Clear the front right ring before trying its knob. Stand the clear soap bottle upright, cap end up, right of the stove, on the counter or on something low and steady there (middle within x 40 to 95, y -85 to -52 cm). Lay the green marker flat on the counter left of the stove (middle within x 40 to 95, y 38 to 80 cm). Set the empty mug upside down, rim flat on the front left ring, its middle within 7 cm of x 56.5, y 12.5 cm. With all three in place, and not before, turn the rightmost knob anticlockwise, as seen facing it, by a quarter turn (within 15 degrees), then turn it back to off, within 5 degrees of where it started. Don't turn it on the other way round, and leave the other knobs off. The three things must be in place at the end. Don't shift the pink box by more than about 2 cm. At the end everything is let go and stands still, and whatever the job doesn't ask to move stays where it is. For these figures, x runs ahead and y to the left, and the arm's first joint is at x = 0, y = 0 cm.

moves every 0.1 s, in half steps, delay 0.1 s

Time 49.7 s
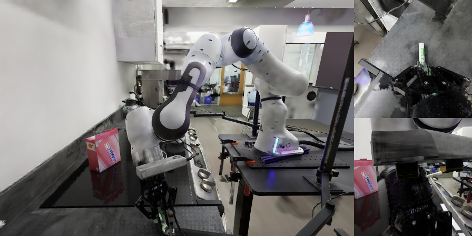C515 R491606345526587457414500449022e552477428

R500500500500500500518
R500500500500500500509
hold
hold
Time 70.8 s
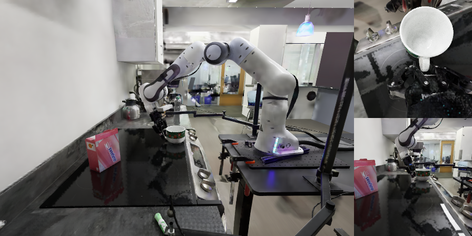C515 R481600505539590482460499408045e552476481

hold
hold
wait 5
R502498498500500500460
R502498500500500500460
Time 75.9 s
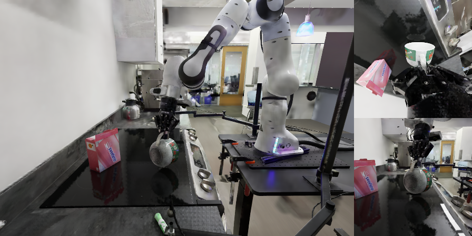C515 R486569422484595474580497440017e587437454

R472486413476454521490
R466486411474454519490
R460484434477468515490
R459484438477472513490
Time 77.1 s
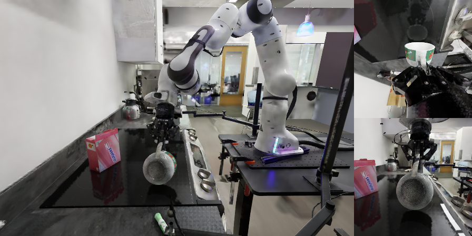C515 R485570397492585449598499482017e577442457

R469476471484490504490
R471476471484490504490
R471476475486494504490
R472476481488496503490
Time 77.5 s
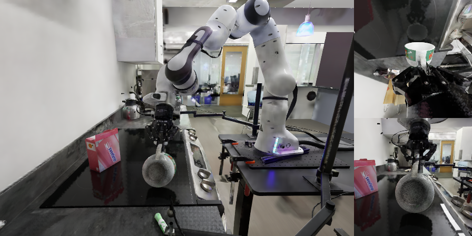C515 R485570394494584446599499487017e576443458

R472476485488498503490
R473474489490498503490
R473474491490500503490
R475474491490500503490
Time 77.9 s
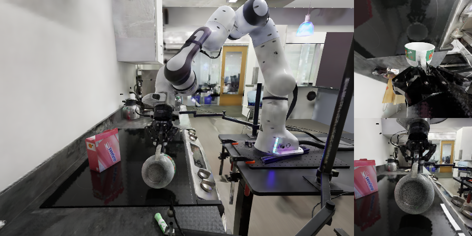C515 R485570393495583445599499488017e575444459

R477478493492500503490
R485486494
R494494497
hold
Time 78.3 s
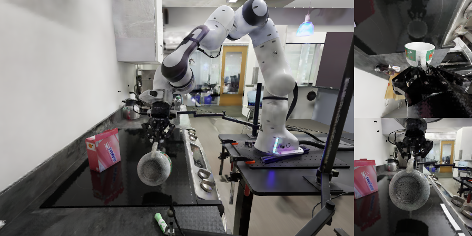C515 R482567392493581442599500488017e575444459

R502504498
R502502500
hold
hold
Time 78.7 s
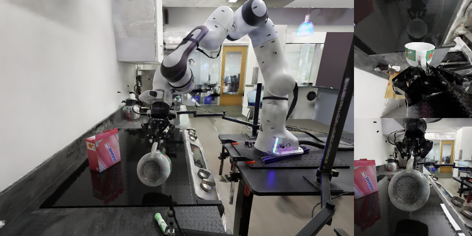C515 R482567392494581441599499489017e574444460

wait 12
R504510518492500501490
R506518532484500502490
R507524547474500503490
R512528557466500502490
R515524559460500502490
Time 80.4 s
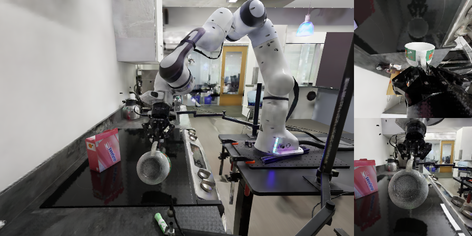C515 R481568396492577437599501488017e574445463

R514518555458498503490
R514512551456498503490
R515508545456498503490
R513508541458498505490
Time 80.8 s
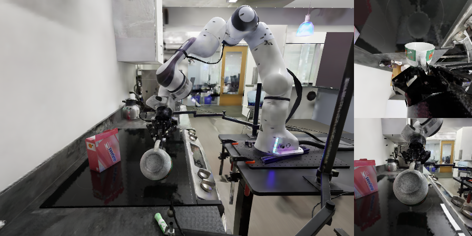C515 R483571407491564424599500488017e572448474

R510506539460500504490
R506510540464500504490
R505514542468500504490
R503522546478500502490
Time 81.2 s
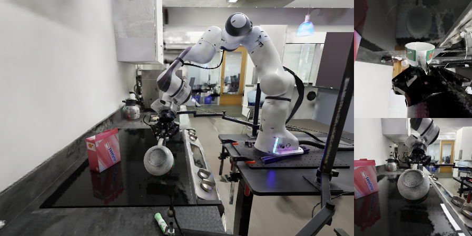C515 R485573416490552415599500488017e572453484

R503532548486498502490
R507540547498498498490
R511546547508496497490
R513554545516494496490
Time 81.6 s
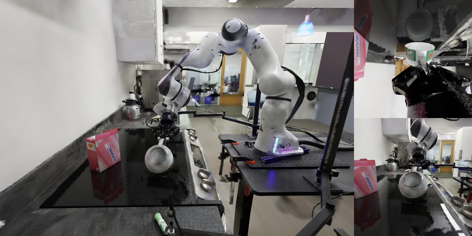C515 R484576425488548413599500486017e571456489

R517570548522494496490
R520584550525496493490
R519594548527498493490
R518580532523498491490
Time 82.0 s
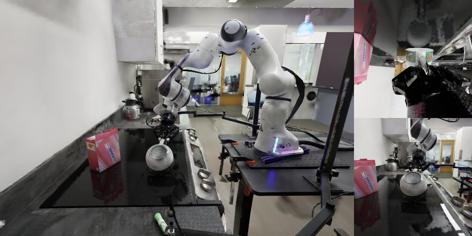C515 R485581432489554417599502488017e571457490

R517580522519498492490
R516578516517498492490
R516578514515500492490
R515572510511500491490
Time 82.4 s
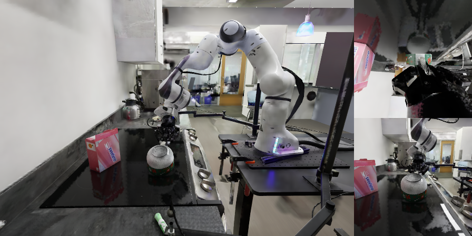C515 R485588436489561421599503488017e569458489

R515566508511498491490
R513562507509498493490
R513560507509498493490
R515558504509498493490
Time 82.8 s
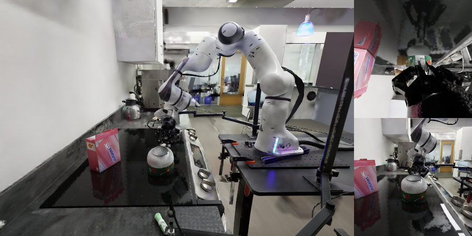C515 R485592438489563423599502488017e568459489

R515558504509498493490
R515558504509498493490
R514552502507498493490
R514546500507498493490
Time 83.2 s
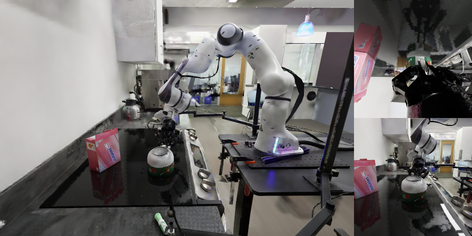C515 R485595439489565424599502488017e567461490

R514542500505498493490
R514538498505498493490
R514538498505498493490
R514536498505498493490
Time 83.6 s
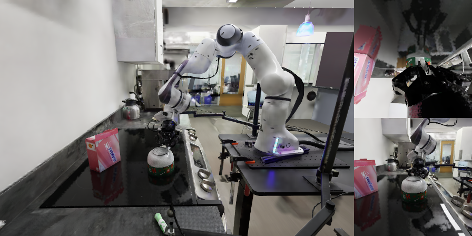C515 R486596439490565425599502488017e566461490

R514532496503500494490
R510524497
R500500500500500500490
hold
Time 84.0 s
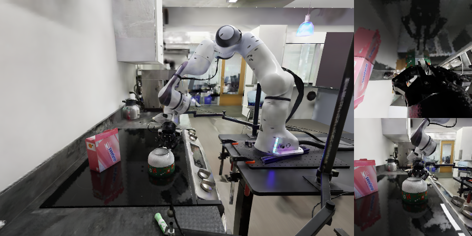C515 R486599439491567426599501489017e565463490

hold
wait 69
R500500500500500500540
R500500500500500500540
R500500500500500500540
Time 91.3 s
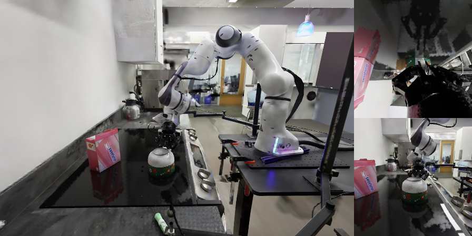C515 R487599439491567426599500488022e565463490

R498496498500500500540
R496466521504506502540
R499438544506512499540
R506408576510526497534
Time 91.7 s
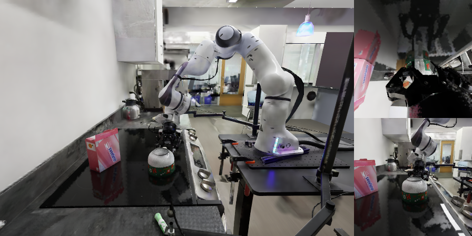C515 R487599441490567426599500487060e567461490

R519388595513536492524
R533394595515544488514
R542406584514550484505
R548430571514552482500
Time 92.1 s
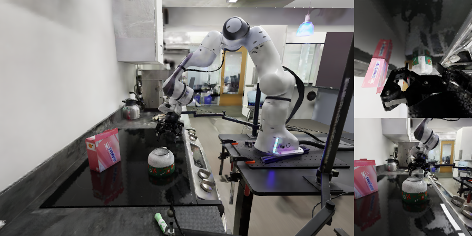C515 R486587455478570432595500470089e575452487

R547448563514554480500
R547460559512554479500
R543464560510554479500
R541464562508556479500
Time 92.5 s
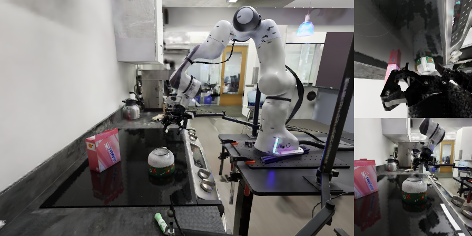C515 R491582466468576444584496446089e584443480

R539464564506556479500
R537464564504556479500
R535464564504556479500
R535464562502556480500
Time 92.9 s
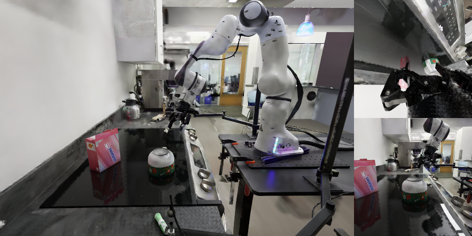C515 R496579477462581456566490426089e590438475

R535466560500558480500
R535468558498558480500
R537470558496558480500
R536472556494556483500
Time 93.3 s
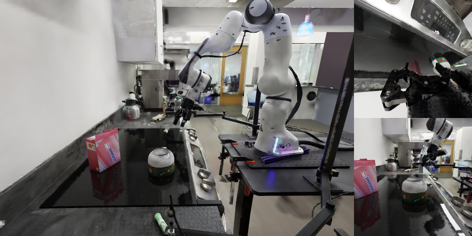C515 R501577487460585467542485411089e594436471

R536474556494556483500
R538478556494556483500
R540480556492556483500
R540482556490554483500
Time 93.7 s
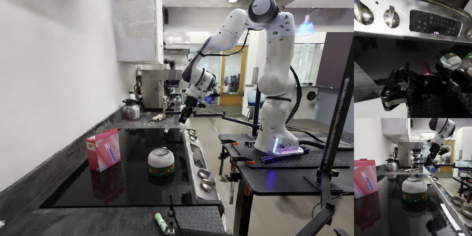C515 R506575496459588475515480403089e597434469

R542484556490554483500
R542486556488554483500
R542488554488556485500
R542490552486556485500
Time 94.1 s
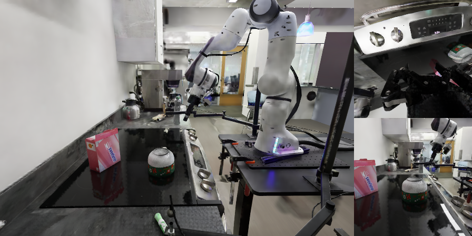C515 R512575505459589481487474404089e599433468

R544492551487556487500
R544494551485554490500
R544496551485554490500
R544498549483554492500
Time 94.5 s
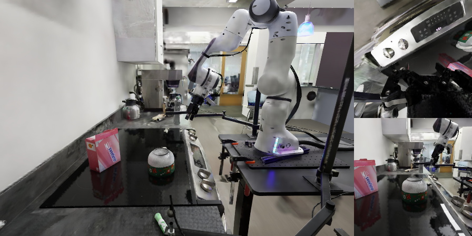C515 R519576514460590486460469414089e600433469

R544500549483556492500
R544502547483556494500
R542502548481556496500
R540504548482556498500
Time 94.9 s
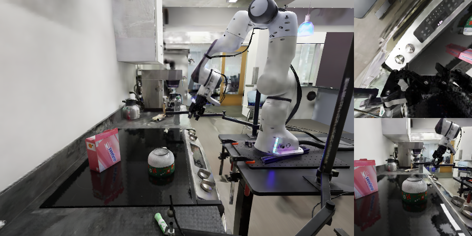C515 R526577522460591489438464430089e602433471

R538506548480556500500
R538508548480558500500
R536510548480558502500
R533512547480556502500
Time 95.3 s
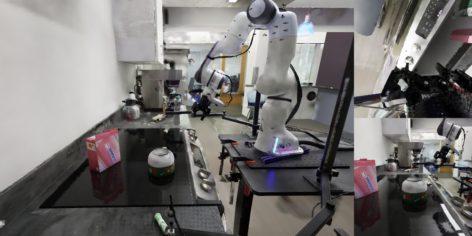C515 R534579529458590493422459453089e603433473

R529512545480552504500
R518508534484542504500
R510510531486538504500
R501510528486536504500
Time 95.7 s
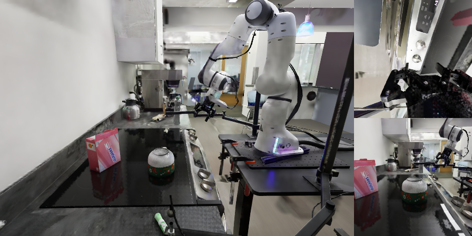C515 R540581535455589496414456476089e603434475

R495510529488534503500
R491508527490528503500
R484510522490524503500
R480512518490520503500
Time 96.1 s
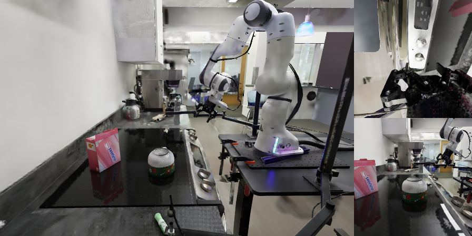C515 R542582537454589498412454490089e603435477

R478514517492518503500
R476516517492518503500
R475514515494516501500
R477508513494512501500
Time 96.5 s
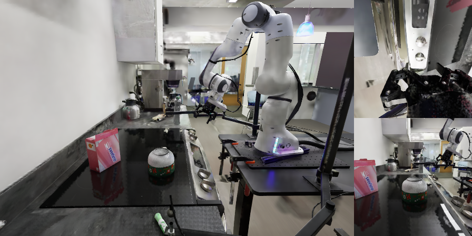C515 R542585538453588498412453497089e601436479

R477504513496508500500
R479500510498506500500
R479498510498506502500
R481496508498506502500
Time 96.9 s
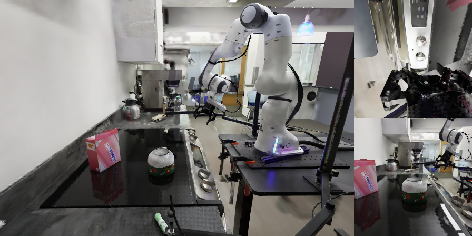C515 R541586538453588498412453499089e601436481

R483498506
R486500504
R492500501
R496500498
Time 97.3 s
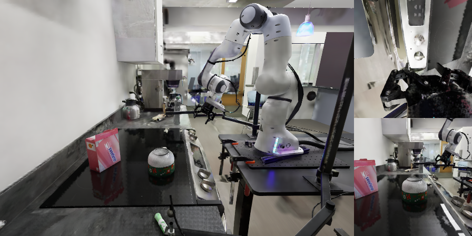C515 R539585539452588499412452502089e600437481

hold
hold
hold
hold
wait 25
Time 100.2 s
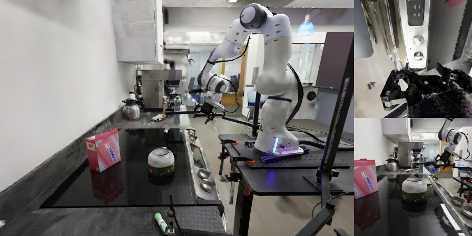C515 R539585539452588499412452502089e600437481

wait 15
R486526502500500500483
R472550503500500498483
R458576505500500498486
R449590512
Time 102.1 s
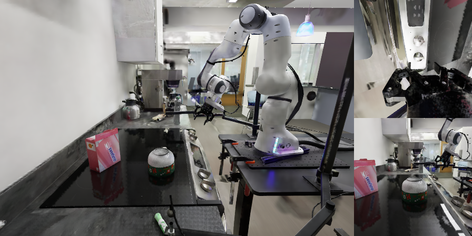C515 R538587538452588499412452502074e599438483

R449590516
R456584519
R464574522
R468562522
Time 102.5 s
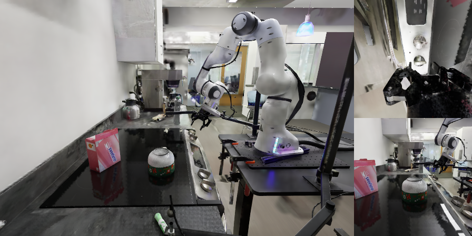C515 R532597537452588498412452501072e592443490

R472550521
R476542519
R480536516
R481534514
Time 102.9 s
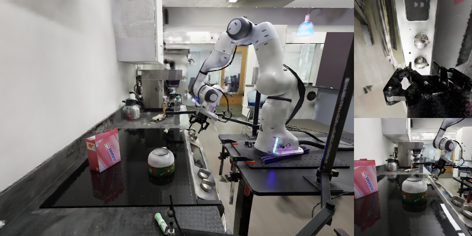C515 R529602538452588498412452501072e588448495

R483534514
R483534514
R485532514
R487526513
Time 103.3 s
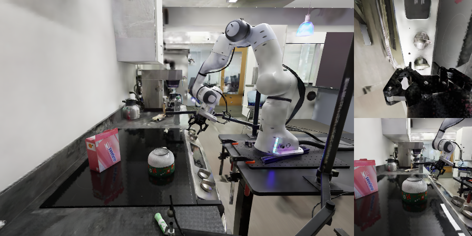C515 R528605538452588498412452501072e587450497

R491522513
R493518513
R493516513
R495514513
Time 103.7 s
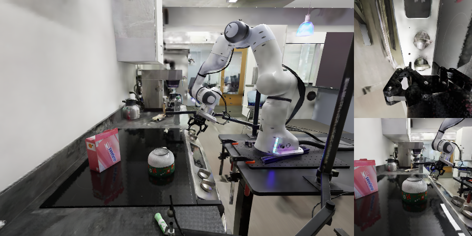C515 R527606538452588498412452501072e586451498

R495514511
R497512506
R498508504
hold
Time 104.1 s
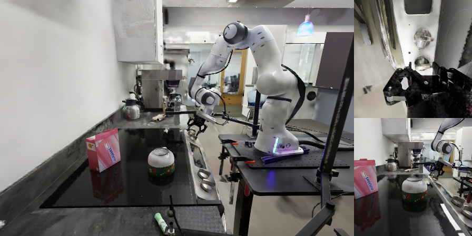C515 R527608539453588499412453502072e585452499

hold
R500496500
R502496500
R502496500
R502496500
R502496500
R502496500
R502496500
R502496500
R502496500
R502496500
R502496500
R502496498
R502496498
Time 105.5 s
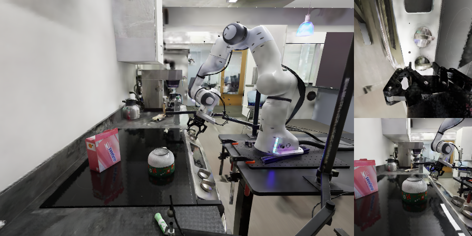C515 R526608540453588499412453502072e585453499

R502498496
R502500496
R502500496
R502500496
R502500496
hold
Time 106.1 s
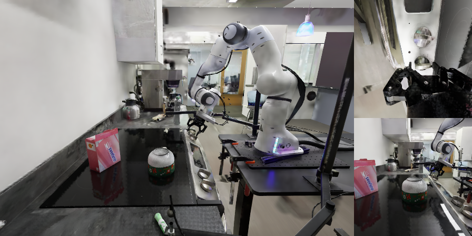C515 R526608540453588499412453502072e585453499

hold
hold
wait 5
R500500500500500500460
R500500500500500500460
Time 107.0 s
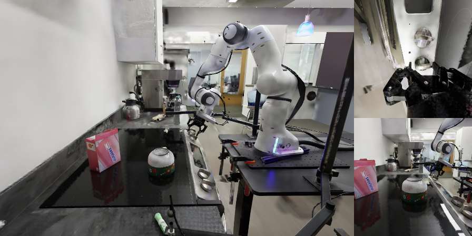C515 R527608540453588499412453502070e585453499

R500500500500500500460
R500500500500500500460
R500502500500500500460
R500502500500500500460
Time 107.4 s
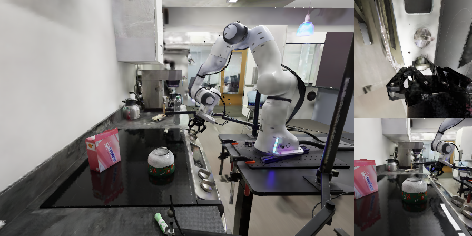C515 R526608540453588499412453502051e585453499

R500502500500500500460
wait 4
R500502500510480501490
R500502500520462500490
R500502500534434500490
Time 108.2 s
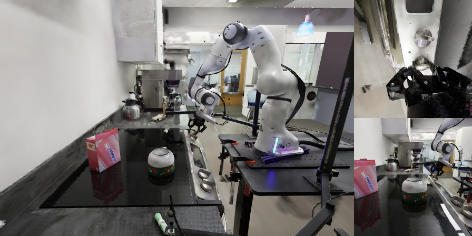C515 R526608540453588499412453497051e585453499

R500502500544414501490
R500500500555396502490
R500500500561384501490
R500500500563382501490
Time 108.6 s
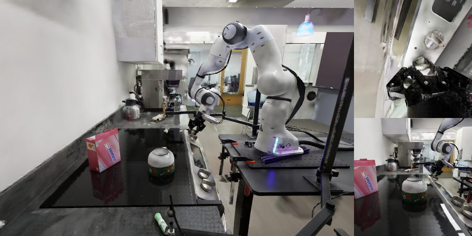C515 R526608540453588498424459450051e583452497

R500500500563382503490
R500500500557392502490
R500500500551402502490
R500500500540422502490
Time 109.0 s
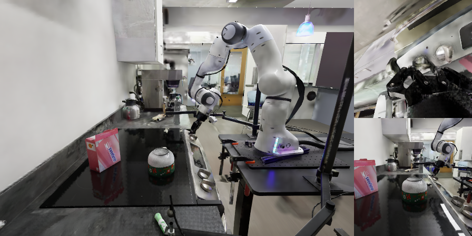C515 R527608539454589499466481408051e582452496

R500500498532436502490
R500500498520460502490
R500500498510476503490
R500500498504488502490
